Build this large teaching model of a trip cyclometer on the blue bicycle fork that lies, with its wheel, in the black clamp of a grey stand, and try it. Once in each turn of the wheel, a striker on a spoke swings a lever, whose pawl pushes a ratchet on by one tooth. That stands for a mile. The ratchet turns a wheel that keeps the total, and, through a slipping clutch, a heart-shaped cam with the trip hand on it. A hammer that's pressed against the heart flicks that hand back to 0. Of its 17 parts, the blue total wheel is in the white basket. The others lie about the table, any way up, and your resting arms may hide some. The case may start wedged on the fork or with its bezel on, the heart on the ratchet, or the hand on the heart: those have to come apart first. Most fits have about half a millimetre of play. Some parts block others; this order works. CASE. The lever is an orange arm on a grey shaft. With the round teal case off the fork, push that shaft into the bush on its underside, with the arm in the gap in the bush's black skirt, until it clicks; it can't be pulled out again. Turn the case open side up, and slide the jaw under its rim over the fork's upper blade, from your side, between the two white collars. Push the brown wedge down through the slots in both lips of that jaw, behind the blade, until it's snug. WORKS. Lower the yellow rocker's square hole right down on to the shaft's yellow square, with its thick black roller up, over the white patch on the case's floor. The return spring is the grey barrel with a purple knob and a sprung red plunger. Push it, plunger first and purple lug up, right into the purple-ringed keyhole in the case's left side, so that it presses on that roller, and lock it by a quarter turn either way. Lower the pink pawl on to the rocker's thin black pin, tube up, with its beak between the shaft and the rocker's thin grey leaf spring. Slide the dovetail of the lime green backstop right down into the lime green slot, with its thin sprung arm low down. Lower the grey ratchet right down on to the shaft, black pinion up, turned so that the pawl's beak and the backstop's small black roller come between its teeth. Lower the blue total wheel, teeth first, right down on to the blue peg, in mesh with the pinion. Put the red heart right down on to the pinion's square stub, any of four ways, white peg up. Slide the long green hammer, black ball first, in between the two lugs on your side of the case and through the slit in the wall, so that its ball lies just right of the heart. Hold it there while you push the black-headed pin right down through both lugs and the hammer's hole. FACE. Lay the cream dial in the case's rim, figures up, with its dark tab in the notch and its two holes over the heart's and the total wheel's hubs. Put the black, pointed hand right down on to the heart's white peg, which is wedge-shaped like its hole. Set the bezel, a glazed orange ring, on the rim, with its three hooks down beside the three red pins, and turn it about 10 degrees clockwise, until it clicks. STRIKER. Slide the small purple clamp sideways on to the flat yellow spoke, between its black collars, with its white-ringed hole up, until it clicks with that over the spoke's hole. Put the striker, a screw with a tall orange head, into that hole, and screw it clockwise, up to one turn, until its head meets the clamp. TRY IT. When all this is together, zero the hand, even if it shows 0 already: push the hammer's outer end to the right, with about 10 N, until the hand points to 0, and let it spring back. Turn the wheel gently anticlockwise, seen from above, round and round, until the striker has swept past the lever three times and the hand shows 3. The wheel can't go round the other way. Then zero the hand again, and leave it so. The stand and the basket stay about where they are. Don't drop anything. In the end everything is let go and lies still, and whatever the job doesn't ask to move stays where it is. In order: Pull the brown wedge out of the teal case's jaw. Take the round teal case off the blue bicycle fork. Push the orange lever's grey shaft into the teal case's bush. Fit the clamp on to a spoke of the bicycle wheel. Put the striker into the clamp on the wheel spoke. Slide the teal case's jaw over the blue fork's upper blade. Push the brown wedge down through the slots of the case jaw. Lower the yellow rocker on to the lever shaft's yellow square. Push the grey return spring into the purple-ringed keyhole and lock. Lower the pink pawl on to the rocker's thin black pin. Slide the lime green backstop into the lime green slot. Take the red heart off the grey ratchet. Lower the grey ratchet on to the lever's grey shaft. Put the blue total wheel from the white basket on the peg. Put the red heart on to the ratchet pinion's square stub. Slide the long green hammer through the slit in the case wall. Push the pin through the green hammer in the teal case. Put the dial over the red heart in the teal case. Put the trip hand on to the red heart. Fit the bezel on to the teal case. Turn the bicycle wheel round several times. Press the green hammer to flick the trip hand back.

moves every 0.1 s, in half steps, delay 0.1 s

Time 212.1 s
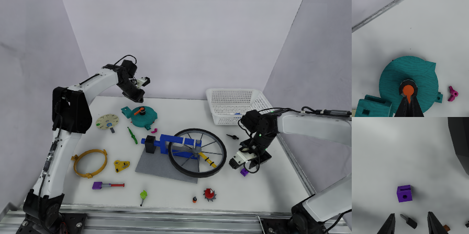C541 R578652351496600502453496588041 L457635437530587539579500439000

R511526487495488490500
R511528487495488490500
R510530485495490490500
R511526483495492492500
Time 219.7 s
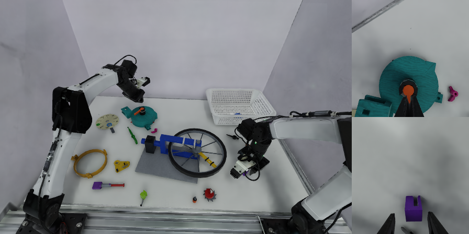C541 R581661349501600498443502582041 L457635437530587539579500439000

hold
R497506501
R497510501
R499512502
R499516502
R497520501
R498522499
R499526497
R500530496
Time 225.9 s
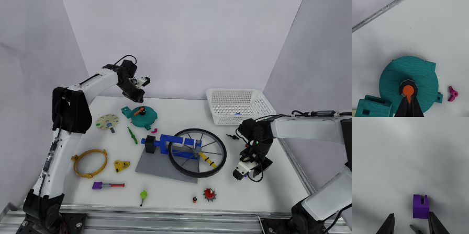C541 R582659346504600493443507582043 L457635437530587539579500439000

R491484524511500504500
R495490513507500503500
R497498507
R498500506
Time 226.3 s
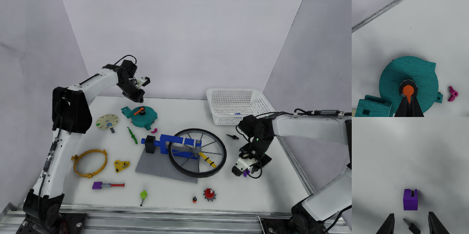C541 R581657348502600498443503582043 L457635437530587539579500439000

R498502506
R498502506
R499502504
hold
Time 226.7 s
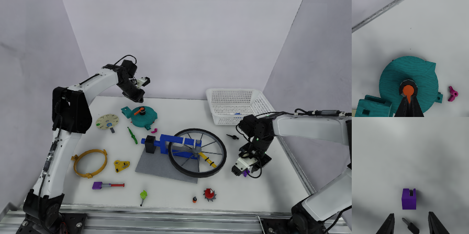C541 R581656349501600499443502582043 L457635437530587539579500439000

hold
hold
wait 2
R503500497503514503500
R503500497508530507500
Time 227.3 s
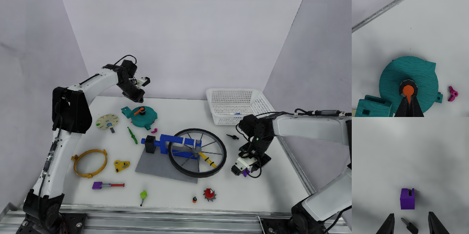C541 R581656349501600499443501582043 L457635437530587539579500439000

R504498495510544512500
R505500487511550515500
R506502485508556518500
R505504487507558520500
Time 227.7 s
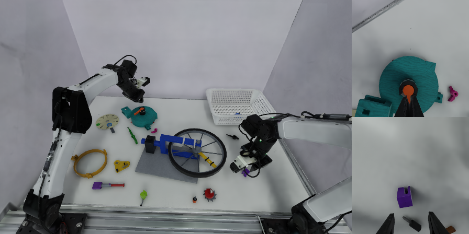C541 R581655349497600506457493590043 L457635437530587539579500439000

R502506488507558522500
R502506488508558524500
R500506489507556526500
R500506489507558526500
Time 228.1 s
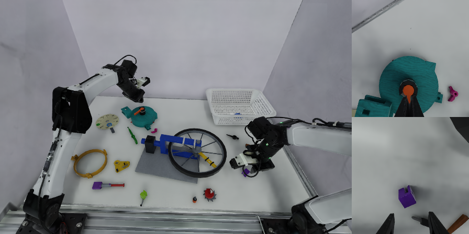C541 R581655348492599513482486597043 L457635437530587539579500439000

R498506493507556528500
R497506492506556530500
R498506493506556530500
R496506494505556532500
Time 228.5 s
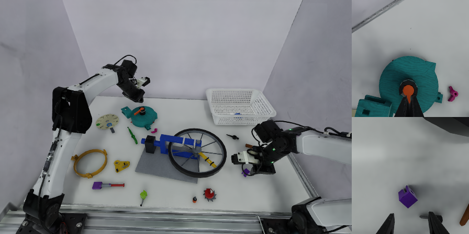C541 R581655347485597520509481598043 L457635437530587539579500439000

R496506494505556532500
R497506497504554534500
R497506497504554536500
R496506499504554536500
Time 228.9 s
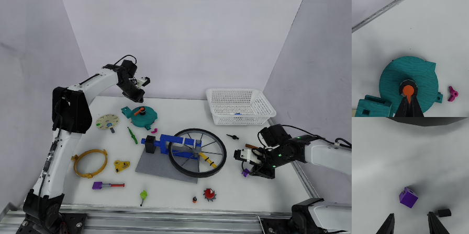C541 R581655346480594528536480591043 L457635437530587539579500439000

R494506498503552537500
R494506500503552537500
R496506500502550539500
R495506502504550540500
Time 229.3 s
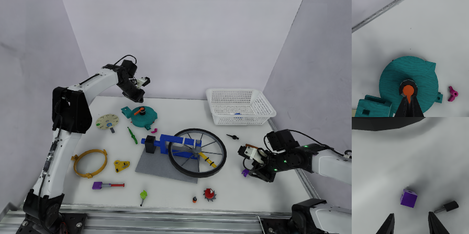C541 R581655345475590536559485579043 L457635437530587539579500439000

R493506502503548542500
R493506502503548542500
R492504503503536533500
R493502506502522522500
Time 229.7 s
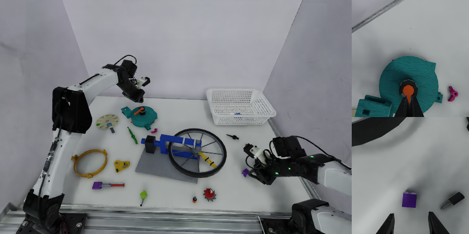C541 R581656345470585544577494564043 L457635437530587539579500439000

R493502506501512515500
R494506504500506511500
R495506502501504509500
R495508502500502506500
